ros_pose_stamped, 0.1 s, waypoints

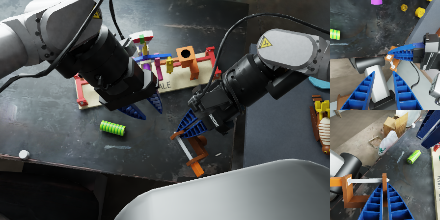R 289 -74 92, -26 76 -60, 95 30 -4, 8. L 327 -9 177, -40 -38 -83, 3 -92 40, 35. Camera 126 7 869, 28 -7 -96, -23 -97 0
right_pose: {position: {x: 0.2886, y: -0.0741, z: 0.0920}, orientation: {x: -0.537, y: -0.715, z: -0.251, w: 0.371}}
right_gripper: {position: 0.0076}
left_pose: {position: {x: 0.3269, y: -0.0087, z: 0.1772}, orientation: {x: 0.957, y: -0.026, z: -0.205, w: 0.203}}
left_gripper: {position: 0.0355}

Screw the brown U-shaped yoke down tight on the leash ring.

right_pose: {position: {x: 0.3400, y: -0.0438, z: 0.1201}, orientation: {x: -0.612, y: -0.545, z: -0.334, w: 0.466}}
right_gripper: {position: 0.0000}
left_pose: {position: {x: 0.3271, y: -0.0084, z: 0.1770}, orientation: {x: 0.957, y: -0.027, z: -0.206, w: 0.204}}
left_gripper: {position: 0.0362}
